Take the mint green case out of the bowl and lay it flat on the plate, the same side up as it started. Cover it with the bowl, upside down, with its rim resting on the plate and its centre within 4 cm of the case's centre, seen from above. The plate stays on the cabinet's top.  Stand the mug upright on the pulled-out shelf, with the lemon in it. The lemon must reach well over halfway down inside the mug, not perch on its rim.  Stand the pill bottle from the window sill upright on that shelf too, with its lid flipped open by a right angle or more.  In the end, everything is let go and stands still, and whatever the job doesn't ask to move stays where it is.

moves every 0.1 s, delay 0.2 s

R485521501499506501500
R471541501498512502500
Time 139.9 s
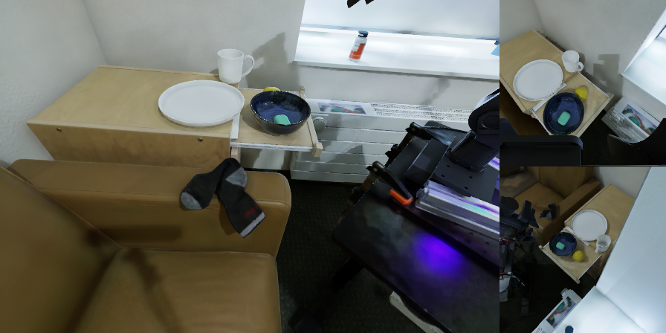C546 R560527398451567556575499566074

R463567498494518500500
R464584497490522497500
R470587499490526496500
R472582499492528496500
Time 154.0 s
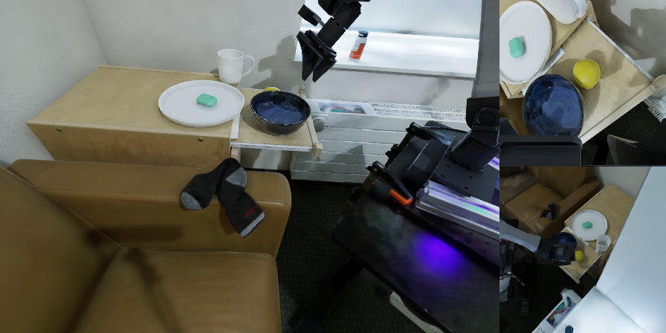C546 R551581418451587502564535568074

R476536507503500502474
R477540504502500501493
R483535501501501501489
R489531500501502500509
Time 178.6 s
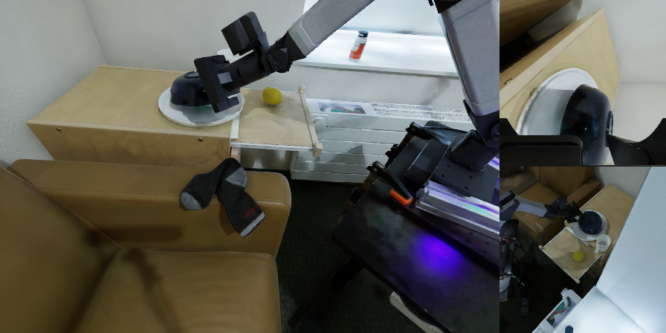C546 R476582397422555531461420545074

hold
R498499499
R499499499
hold
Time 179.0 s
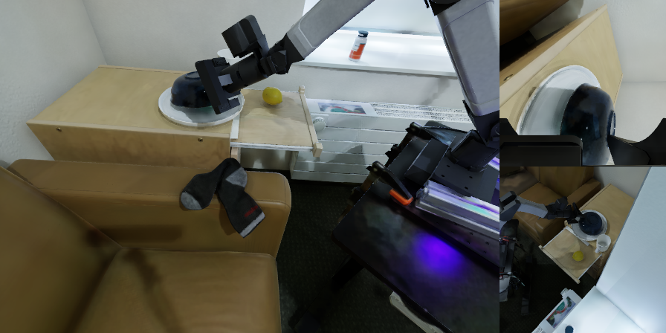C546 R477584398423556531460420545074

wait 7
R502504497
R504507495498499499500
R514499483494499495500
R525492472491500492500
R528488471491500491500
R527483472491500492500
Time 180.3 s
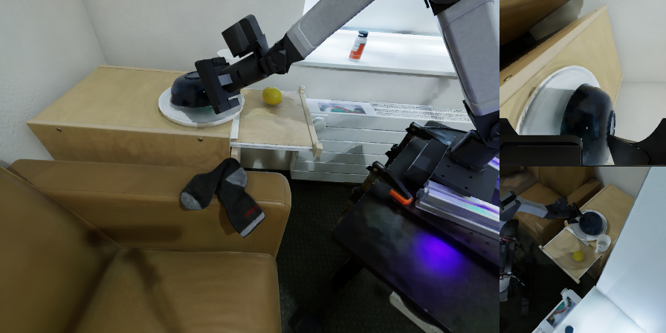C546 R477584398423556531460420545074

R520492479493501494500
R521508485493501492500
R522521489493501490500
R522524489494501489500
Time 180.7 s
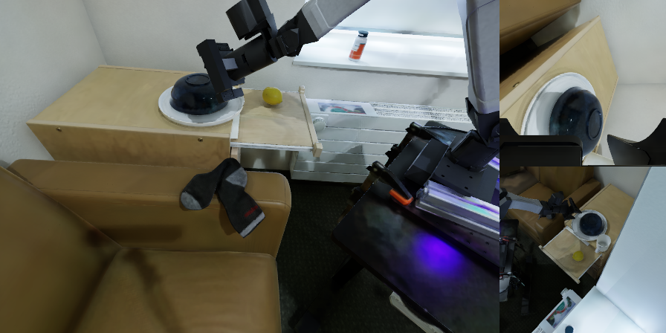C546 R479573393422555529461421547074

R520521490494501490500
R519519490494501491500
R517516491495501492500
R511508493497500495500
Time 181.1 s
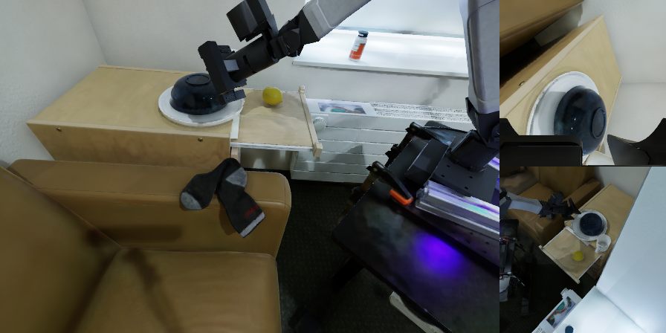C546 R481576392424559528458423549074

R504500496
R499494498
R498494500
R498497501
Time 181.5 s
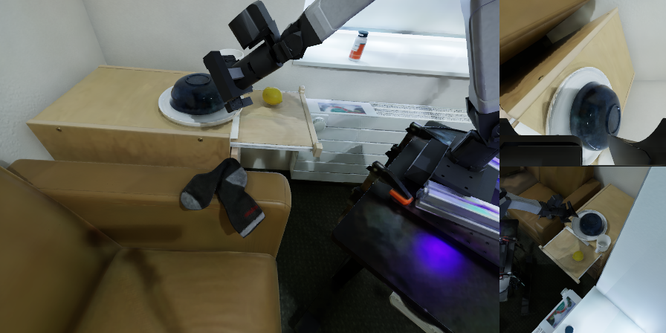C546 R485580390428565526454428552074

hold
hold
hold
hold
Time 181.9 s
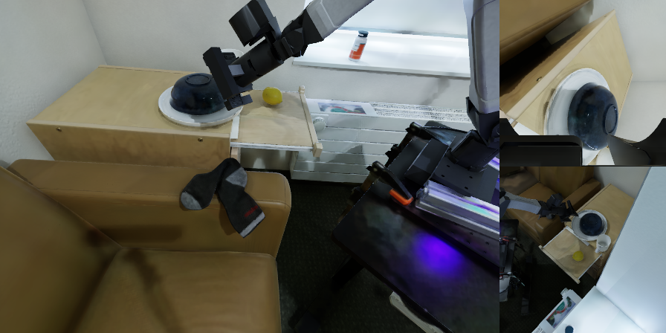C546 R485579390428564526454428552074

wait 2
R504484500495503502500
R509468499490506504500
R518463513483509506500
R524461527478512509500
R533476551473516510500
R539493564469517509500
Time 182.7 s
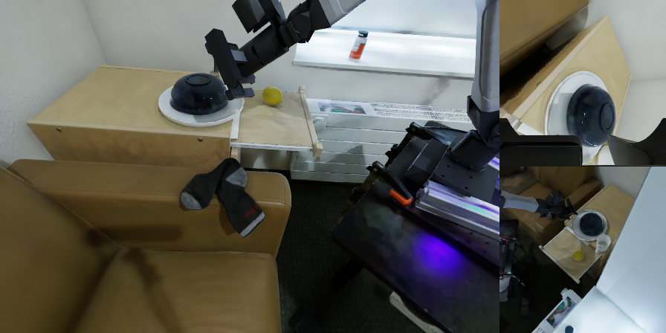C546 R487572389426563522459431560074

R539504565467516509500
R535506559466514509500
R526512555467512510500
R521522554467510509500
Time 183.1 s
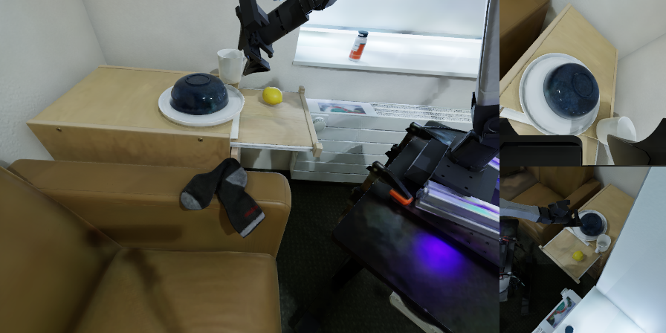C546 R500566413423560522482446582074

R520535553467509508500
R522541553466509506500
R520538546469508506500
R516532539472507505500
